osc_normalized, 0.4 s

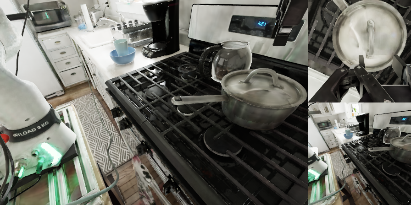R 564 -321 261, -1 -1 -100, 87 49 -1, 50. Camera 147 -471 385, 37 69 -62, 83 -55 -11

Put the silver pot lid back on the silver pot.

done
